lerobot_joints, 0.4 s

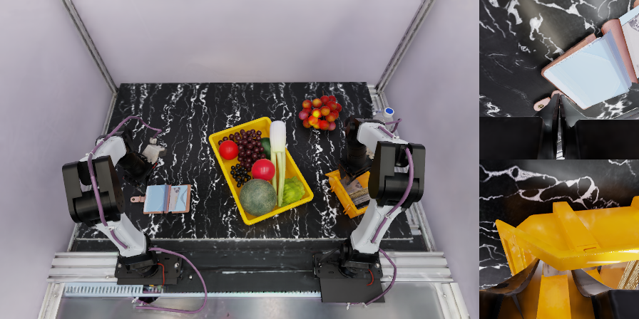R joints -5 108 70 -57 17 62, 292 -354 30, -11 -29 -95, -91 -36 21, 26. L joints 13 99 60 -53 11 45, 253 358 36, 2 -19 -98, -53 -83 15, 0. Camera -172 14 963, 50 1 -86, 0 -100 -1
{"right_j1.pos": -5.4, "right_j2.pos": 108.3, "right_j3.pos": 70.1, "right_j4.pos": -57.0, "right_j5.pos": 17.3, "right_j6.pos": 62.0, "right_grip.pos": 29, "left_j1.pos": 12.7, "left_j2.pos": 98.6, "left_j3.pos": 60.1, "left_j4.pos": -53.1, "left_j5.pos": 11.1, "left_j6.pos": 45.4, "left_grip.pos": 0}

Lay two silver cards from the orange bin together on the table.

{"right_j1.pos": -4.3, "right_j2.pos": 111.5, "right_j3.pos": 73.1, "right_j4.pos": -64.0, "right_j5.pos": 21.1, "right_j6.pos": 63.8, "right_grip.pos": 30, "left_j1.pos": 12.7, "left_j2.pos": 98.6, "left_j3.pos": 60.1, "left_j4.pos": -53.1, "left_j5.pos": 11.1, "left_j6.pos": 45.4, "left_grip.pos": 0}
